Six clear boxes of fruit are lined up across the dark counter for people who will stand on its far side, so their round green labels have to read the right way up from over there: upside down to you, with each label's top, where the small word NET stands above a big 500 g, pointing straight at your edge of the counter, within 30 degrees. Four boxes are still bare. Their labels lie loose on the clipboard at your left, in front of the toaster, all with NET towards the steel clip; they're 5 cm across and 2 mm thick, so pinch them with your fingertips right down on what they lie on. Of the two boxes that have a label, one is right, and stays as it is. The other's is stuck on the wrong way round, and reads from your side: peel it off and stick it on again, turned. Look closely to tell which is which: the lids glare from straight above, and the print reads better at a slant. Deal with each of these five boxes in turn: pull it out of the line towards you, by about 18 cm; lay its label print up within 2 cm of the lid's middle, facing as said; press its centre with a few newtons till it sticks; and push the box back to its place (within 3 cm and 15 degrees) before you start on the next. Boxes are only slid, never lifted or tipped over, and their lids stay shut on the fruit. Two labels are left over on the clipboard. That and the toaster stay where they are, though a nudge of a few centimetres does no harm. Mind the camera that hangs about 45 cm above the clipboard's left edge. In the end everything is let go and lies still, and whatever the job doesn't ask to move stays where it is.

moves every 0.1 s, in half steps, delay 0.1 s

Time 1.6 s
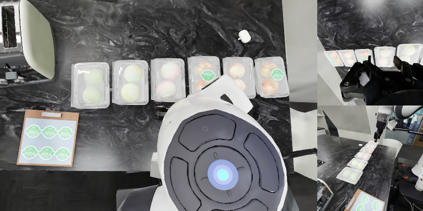C581 R527611260519596518402517513068e543521134

R414530570503496508500
R415530571504496506500
R419530572505496504500
R419530572505496504500
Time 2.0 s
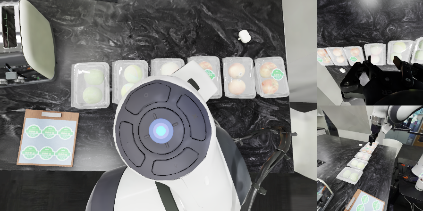C581 R515616267514597520401513510068e542522145

R418532574505496504500
R418532574505496504500
R418532574507496505500
R418532574507496505500
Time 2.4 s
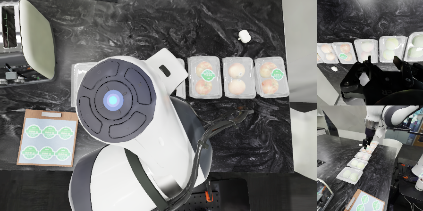C581 R503621275512597522401510507068e541524156

R417532573507496505500
R417532573505498504500
R416532575505498504500
R415532577507496505500
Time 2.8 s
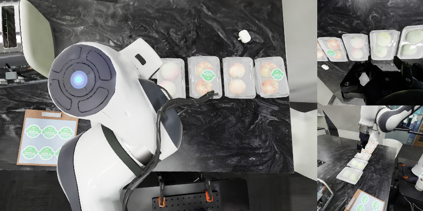C581 R492627283509597524400508505068e539527167

R415532577506496507500
R413532576506496507500
R413532576507496505500
R413532576507496505500
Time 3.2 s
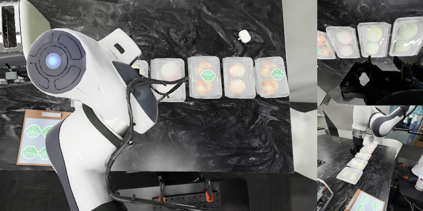C581 R481632291506596526400506502068e536533177

R413532576507496505500
R415534577507496505500
R416532579507498505500
R422536582509498505500
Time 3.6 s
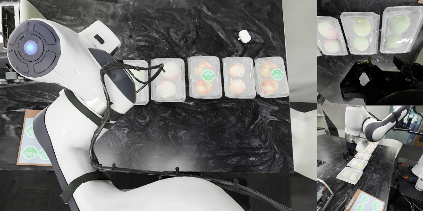C581 R469637299503596528400503499068e532540187

R428536582507498503500
R439536577507498503500
R448530568507498503500
R463526563508498501500
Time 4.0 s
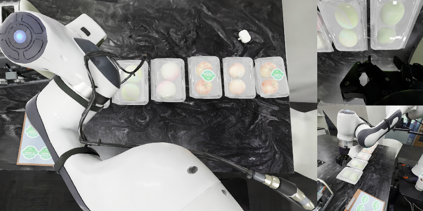C581 R459643307500595530400501497068e528549195

R474520557508498501500
R481516550508498501500
R486512544506498500500
R487510540506498500500
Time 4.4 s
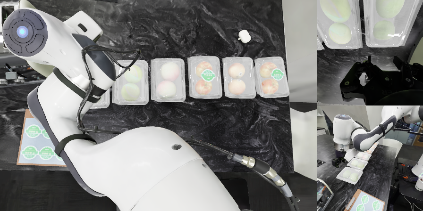C581 R456647312499595531400500497068e525555199

R488508536506498500500
R488508536506496500500
R491508535507496498500
R492506533507496498500
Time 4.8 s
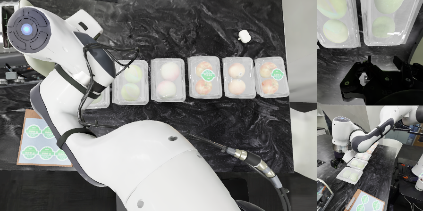C581 R455649315498595532400499497068e524558201

R492502527507496498500
R493498523505496498500
R495496519505496498500
R497494520505496498500
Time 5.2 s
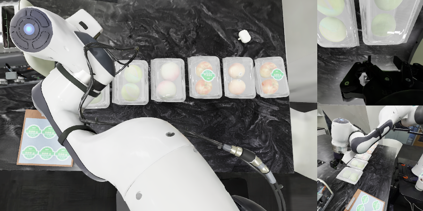C581 R454650316497595532400498497068e524560202

R497496518505496498500
R499496515
R498500510
R498500506
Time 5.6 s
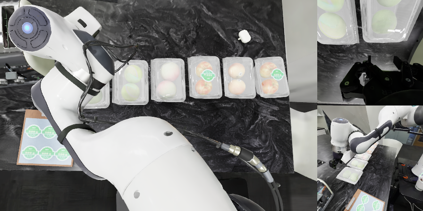C581 R454650318498594534400499495068e523560202

hold
hold
hold
hold
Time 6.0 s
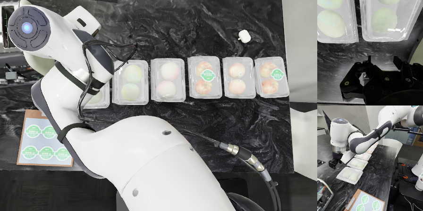C581 R453650319498594534400499495068e523561203

R499528504500496500500
R495558509500492500500
R493584506500494500500
R495598502
R495576473
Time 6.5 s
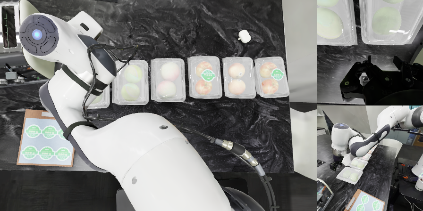C581 R453657319497594534400500492068e522564204

R497548441
R500522421
R508502400
R518488385
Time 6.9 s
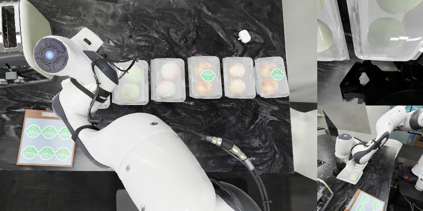C581 R450668315495594535401499489068e521565205

R527484373497506497500
R530486366497506497500
R533486363497506497500
R533488363496506499500
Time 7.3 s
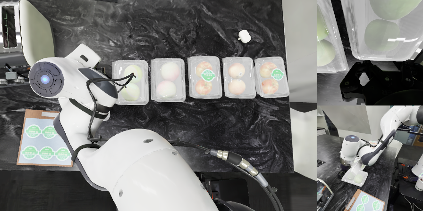C581 R449667302495594535401499489068e522557199

R535490363498506499500
R535490363499508497500
R535490363499508497500
R534492372499508497500
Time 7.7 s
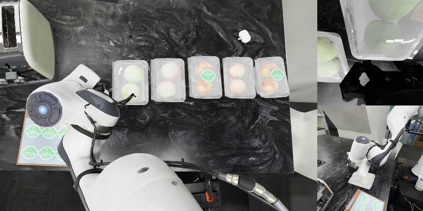C581 R449667287495594535401499489068e523548192

R533490384498506499500
R535490415498506499500
R533492440498506499500
R530464466498506499500
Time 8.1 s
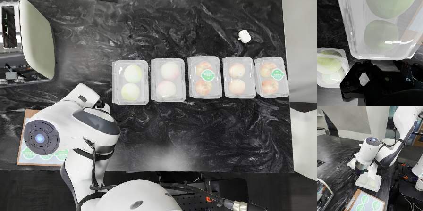C581 R450667275495594534401499489068e523542186

R525438480498506499500
R522416483496492494500
R522402476490476488500
R506408462486462482500
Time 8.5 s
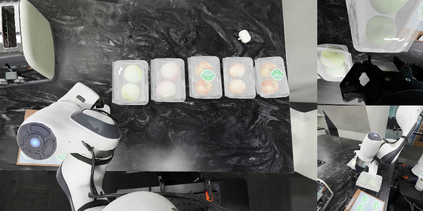C581 R451659275495593535401499486068e525539183

R489418451484456479500
R465448440484454481500
R449474431481452482500
R441492430481452482500
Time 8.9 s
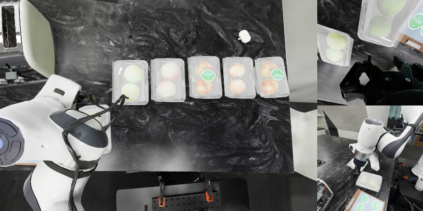C581 R446648271496595530407507464068e527536179

R436502433480452484500
R432508436480452484500
R427510438480450486500
R423510439480450486500
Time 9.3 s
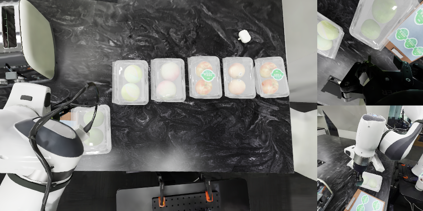C581 R436646263497597524421512440068e524537180

R423508439479450488500
R421508438478450490500
R421508438478450490500
R426522442478450490500
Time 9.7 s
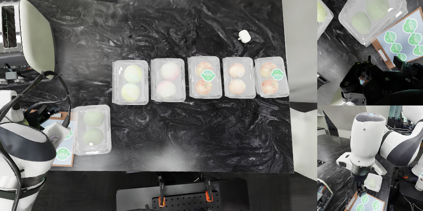C581 R425647256497598518441513421068e520542183

R430536443478450490500
R445558453478450491500
R460574464479448494500
R479580477481452495500
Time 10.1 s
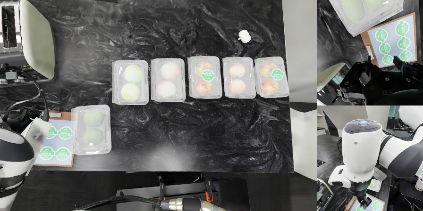C581 R415653249498599510464509407068e515548188

R490574486482456495500
R495562492484464496500
R497536492491476496500
R497524492493484497500
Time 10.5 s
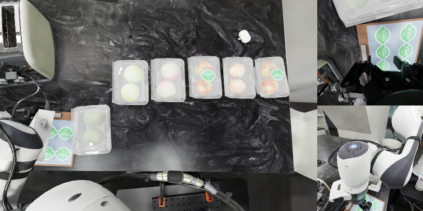C581 R413665248499600503485502401068e512555193

R499516491494490498500
R500514489494492498500
R502514490494494498500
R502514490496494499500
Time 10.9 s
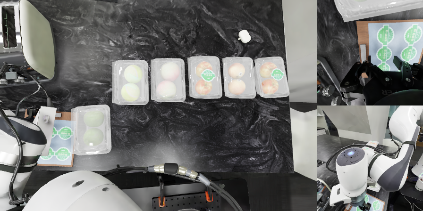C581 R413669248499600501491501400068e511559195

R500514489496494499500
R500512489
R499512491
R497506492
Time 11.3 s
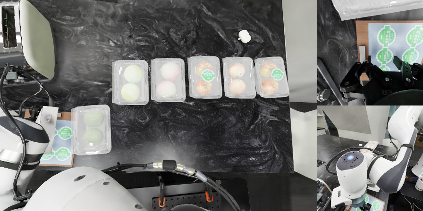C581 R413672248500600500493500400068e511560196

R497500492
R496496494
R496494494
R497494492
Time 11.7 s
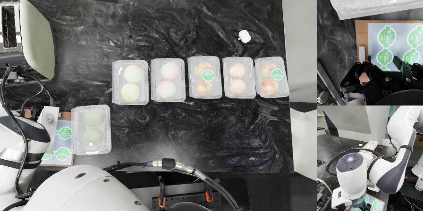C581 R413673248500600500493500400068e511561196

R497494492
R497496492
R500496494
R503498497
R504498500
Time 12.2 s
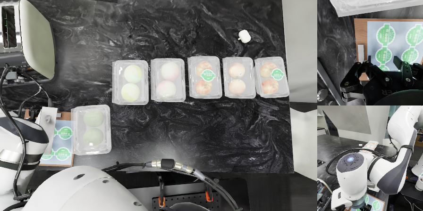C581 R412673247500600499494499400068e511561196

R504500500
R505500498
R505502498
R503500497
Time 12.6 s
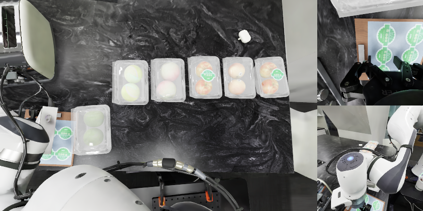C581 R412672248499600499494499400068e511561197

R503500497
R503500497
R503500497
hold
hold
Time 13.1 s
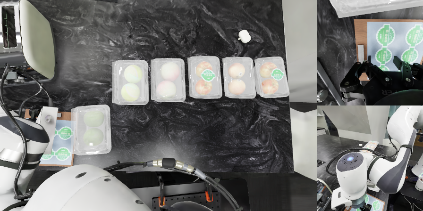C581 R412673247500600499494499400068e511561197

R500502496
R498502493
R498508493
R498514495
R497516497
R496520500
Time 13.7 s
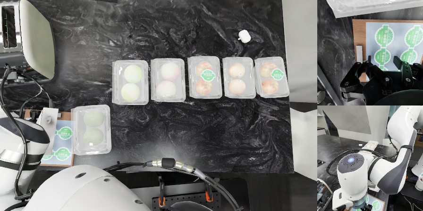C581 R413674246500600498494498400068e511561197

R495522502
R492520503
R500500500500500500500
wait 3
R500502500500500500460
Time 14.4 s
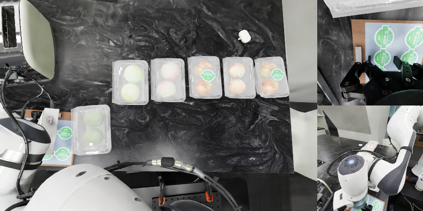C581 R413675246501600498495498400068e511562197

R500502500500500500460
R501504498500500500460
R502508494498500499460
R503510493498500499460
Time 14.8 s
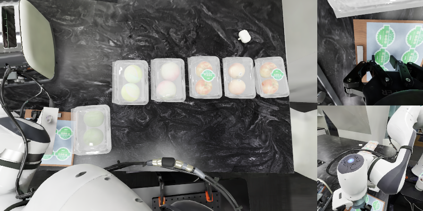C581 R413674247500600499495499400049e511561197

R503510493498500499460
R503510493498500499460
R503510493
R503510493
R503510493
R501482496
R500454500
R500442500498518499490
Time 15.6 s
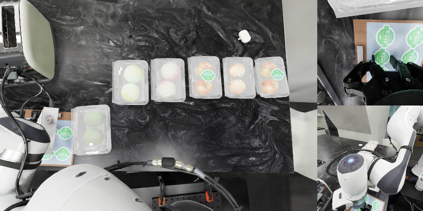C581 R413674247501600499495499400049e511561197

R499432502500536500490
R498428506500550500490
R499430504502556501490
R498434506503558499490
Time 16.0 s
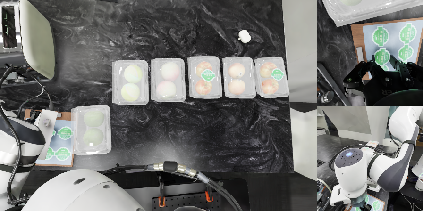C581 R413668246500600497480497402049e511559195

R500436506503560499490
R500438504503560499490
R500436504503560499490
R502436505503562497490
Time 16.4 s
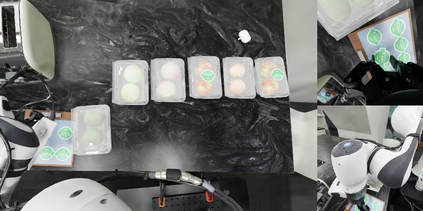C581 R413662246500600497454497411049e512556193

R505436504503562497490
R507436505503562499490
R509436504503560499490
R518440505503560499490
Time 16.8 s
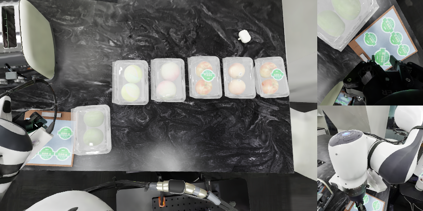C581 R414656246500600497430498428049e512552190

R525444503503560499490
R532450501503562499490
R537454499503562499490
R540460496503562499490
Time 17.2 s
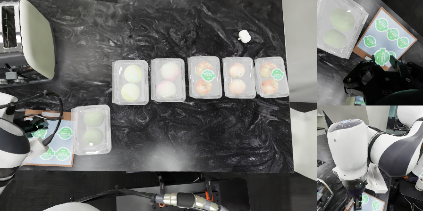C581 R416651247499600498413498451049e513549187

R542466497504560500490
R542470497504560500490
R542474497504560500490
R539476498506562502490
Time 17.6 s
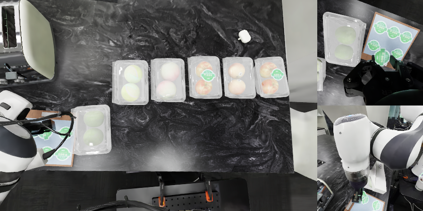C581 R422649247501600498403500477049e515545184

R537478499505562504490
R537480499505562504490
R537480499505560504490
R537480499505560504490
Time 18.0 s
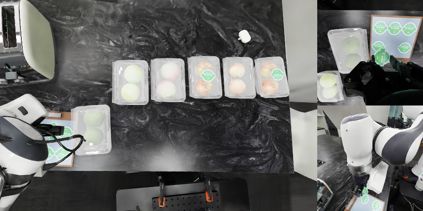C581 R428649247501600498400502506049e517542182

R535478498505560504490
R535478498505562504490
R535478498505562504490
R533480498507560505490
